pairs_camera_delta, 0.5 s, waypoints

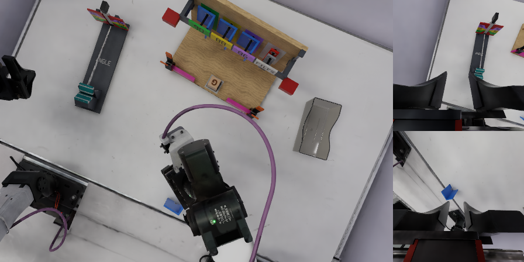R -18 123 676, -36 -10 93, 81 -52 26, 38. L -414 -140 668, 11 -74 66, 99 14 -1, 60. Camera 865, 0 -3 -100

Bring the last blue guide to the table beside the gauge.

R: position x=-53 y=+67 z=+30 rotation rx=-11.6 ry=+27.0 rz=-23.2 grip=-1 | L: position x=+0 y=+0 z=+0 grip=+1
